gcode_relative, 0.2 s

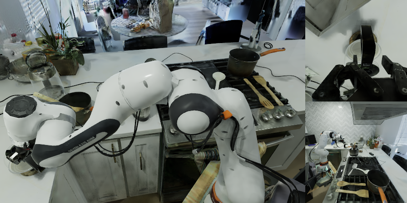R 643 419 132, 44 10 -89, -23 97 -1, 56. Camera 0 452 769, 49 -58 -65, -77 -64 0

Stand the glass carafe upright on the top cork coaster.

G91 G1 X-13.2 Y-3.2 Z30.4 A0.0 B0.0 C0.0 S56.2
